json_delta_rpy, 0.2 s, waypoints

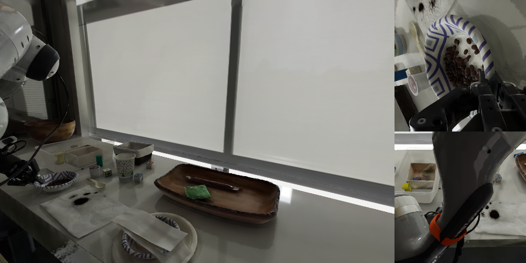R 299 453 27, 52 -50 -70, -50 48 -72, 10. Camera -7 -459 421, 84 49 -22, 50 -86 2

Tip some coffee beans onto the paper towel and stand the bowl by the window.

{"arm": {"position": {"x": -5.1, "y": -9.9, "z": 26.1}, "rotation": {"roll": 2.0, "pitch": 2.0, "yaw": 0.6}}}
